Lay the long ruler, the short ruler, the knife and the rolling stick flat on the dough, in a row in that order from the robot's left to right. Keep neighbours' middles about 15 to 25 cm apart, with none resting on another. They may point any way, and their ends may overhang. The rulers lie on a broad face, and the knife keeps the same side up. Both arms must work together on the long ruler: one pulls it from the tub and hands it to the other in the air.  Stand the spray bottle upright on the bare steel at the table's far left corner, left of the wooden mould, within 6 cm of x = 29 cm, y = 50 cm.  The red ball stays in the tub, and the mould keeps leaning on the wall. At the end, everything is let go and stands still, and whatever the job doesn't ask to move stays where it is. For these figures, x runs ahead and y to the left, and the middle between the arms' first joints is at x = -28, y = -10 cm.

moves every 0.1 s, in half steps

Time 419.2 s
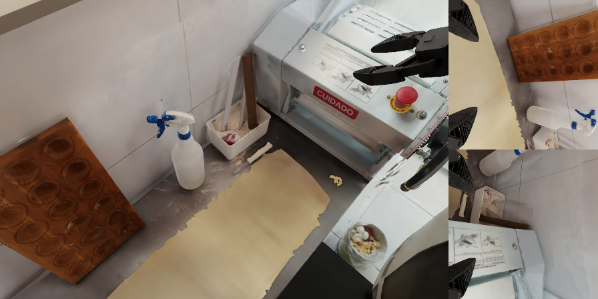C557 R574604376436559549560500580093e691590366 L475639236467559574592501540092e554650178

L498500504e498500501
L494502512501502502500e495502504
L487506527501506504500e490504507
L482510543502508503500e484504509
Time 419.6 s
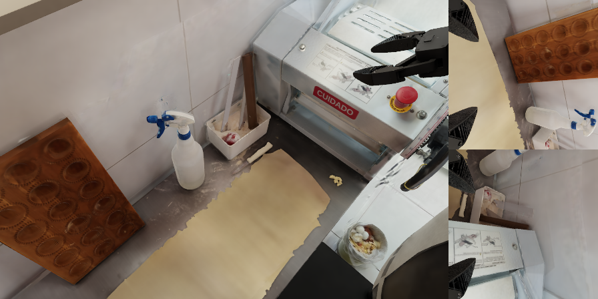C557 R574604376436559549560500580093e691590366 L473640240467558575592503538092e553650179

L481510559504510505500e477506512
L478508571503512508500e475506516
L479508585506514508500e470508517
L479508600509514508500e468508521
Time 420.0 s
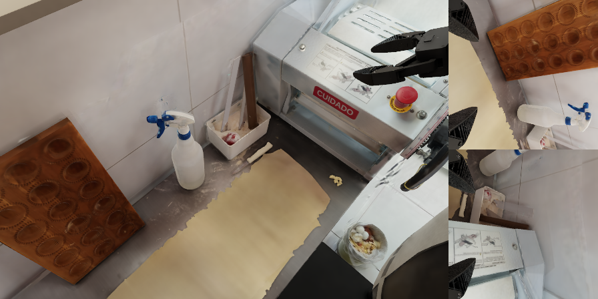C557 R574604376436559549560500580093e691590366 L468642255470553579595507531092e547651182

L484506609509514508500e467506522
L491502619510516510500e462506523
L496498625513514510500e462504526
L504496629513514508500e460504527
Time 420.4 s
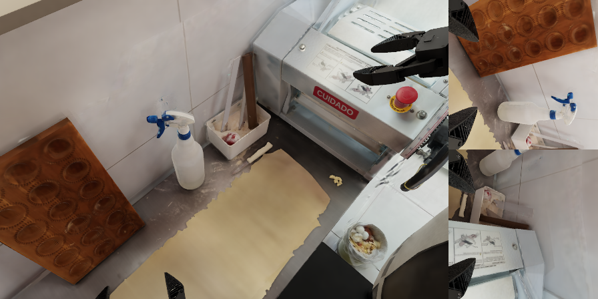C557 R574604376436559549560500580093e691590366 L465641279473544586596513524092e541653186

L513494632515514506500e459502528
L520492632515512506500e460500527
L527494627514508502500e461498529
L532494621513508500500e461496529
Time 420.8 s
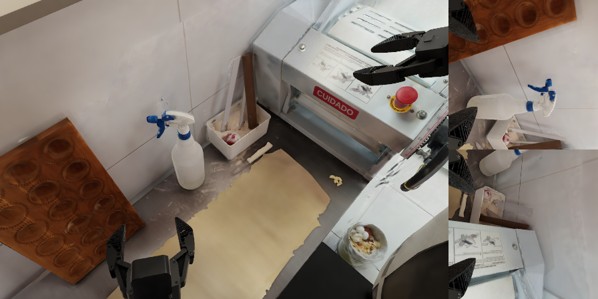C557 R574604376436559549560500580093e691590366 L468639305476533591597514520092e533653192

L538496611513506498500e465496526
L541500602512504496500e468494524
L541506592509502496500e469494523
L540510580508500494500e471494521
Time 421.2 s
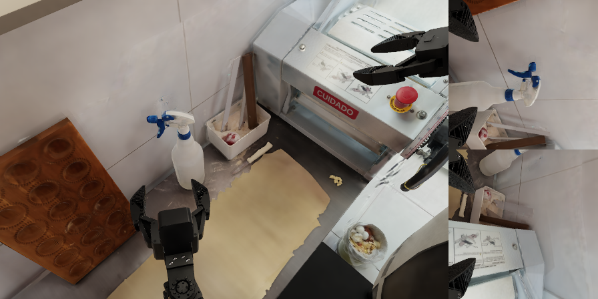C557 R574604376436559549560500580093e691590366 L475638325477525594597510521092e526652197

L538514569504500492500e474492519
L536520558501498492500e476492518
L530520547502496493500e479492515
L529524539500498493500e484494512
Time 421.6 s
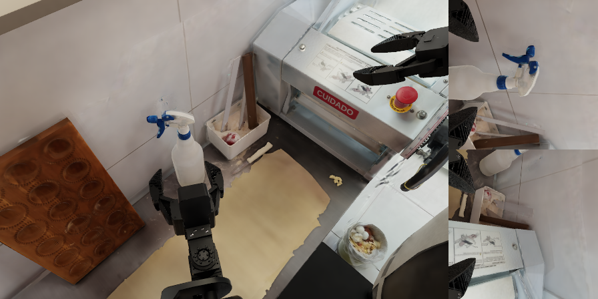C557 R574604376436559549560500580093e691590366 L481642336476524594597504524092e522650200

L524524529497498492500e484494512
L517518523498496494500e487494510
L512514516e491496504
L509510508e496498501
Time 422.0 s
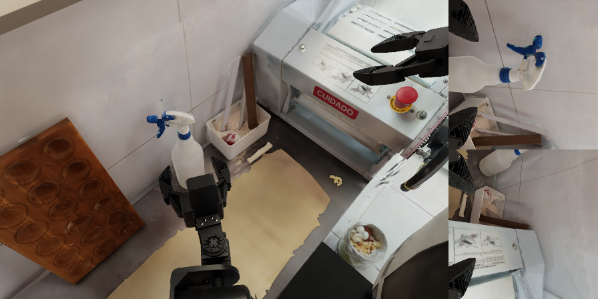C557 R574604376436559549560500580093e691590366 L484645340474526593596501526092e520649202

L504504502e497498500
hold
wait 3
L494510522500498497493
L486516545500498497493
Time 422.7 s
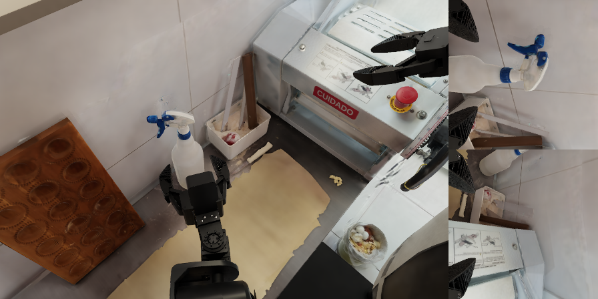C557 R574604376436559549560500580093e691590366 L483646343474526593596500527090e519650205

L483518565502500499485
L482518573500502500488
L488520564499502498487
L490512550502500499492
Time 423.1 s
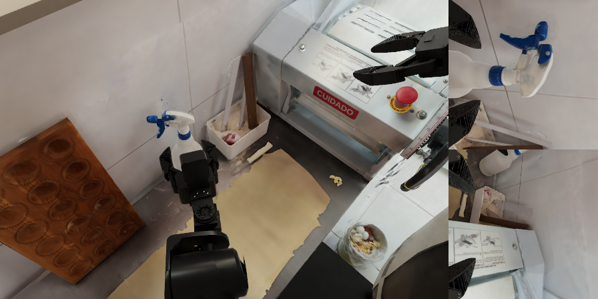C557 R574604376436559549560500580093e691590366 L479650355474526593596500527075e517651215

L495506526
L502502509
L500498503500500500460
L500498503500500500460
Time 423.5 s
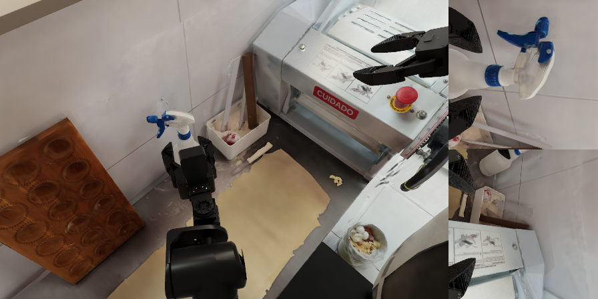C557 R574604376436559549560500580093e691590366 L479651357474526593596499527055e517652218

L501500502500500500460
L501500502500500500460
L501500502500500500461
L501500502500500500461
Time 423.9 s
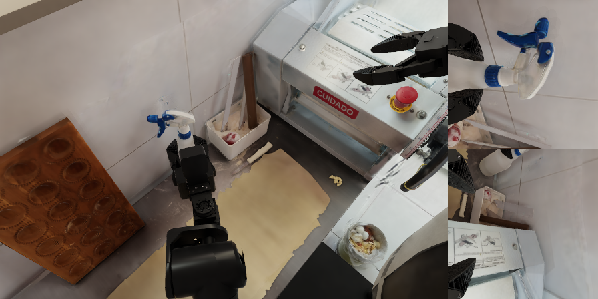C557 R574604376436559549560500580093e691590366 L479651357474526593596499527039e517652218

L501500502500500500461
L506484495
L510466490
L510456490
L501446492
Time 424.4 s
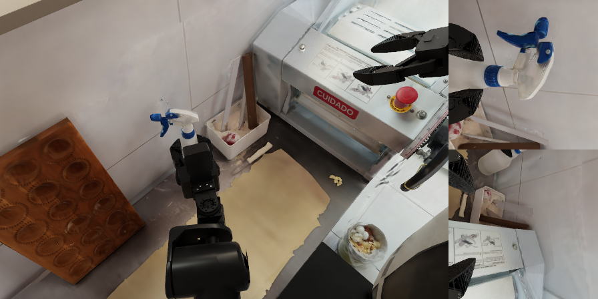C557 R574604376436559549560500580093e691590366 L482647356475528593596499527039e516651218

L498464494
L493478498
L494488499
L494488499
L494488499
L494488499
